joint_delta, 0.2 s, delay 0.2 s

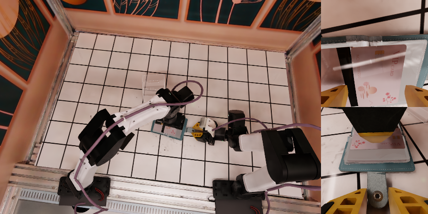R joints 7 98 19 22 -59 -52, 234 -139 17, 20 88 -44, 97 -24 -3, 20. L joints -50 124 95 -57 5 -36, 261 -35 32, -3 -11 -99, -26 -96 11, 58. Camera 17 12 868, 36 0 -93, 2 -100 1

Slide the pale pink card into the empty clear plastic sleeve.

R500500500500500500498 L500506499507500501499
